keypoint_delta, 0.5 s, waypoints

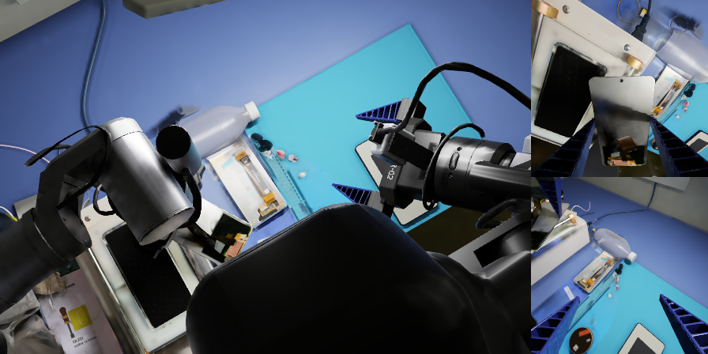R 120 994 198, -77 58 27, 33 -1 94, 103. L -122 999 109, 0 100 0, 47 0 88, 71. Camera 1163, 0 99 16, 100 0 0

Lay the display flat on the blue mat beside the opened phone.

R453486487517498449461500461 L549500542465501499532501501
